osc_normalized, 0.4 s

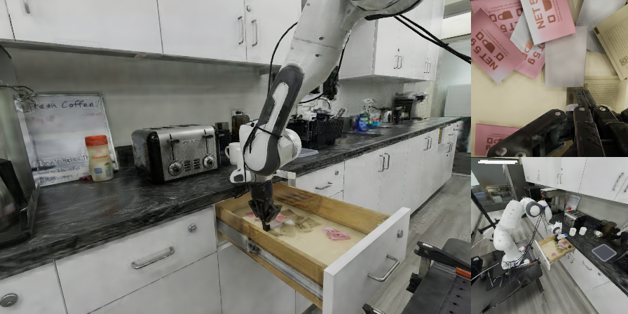R 575 -1 -136, -5 -10 -99, -100 5 5, 3. Camera 88 477 248, 78 -59 -21, -61 -79 -5

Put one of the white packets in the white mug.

[0.056, -0.002, -0.004, 0.000, 0.000, 0.000, -0.25]
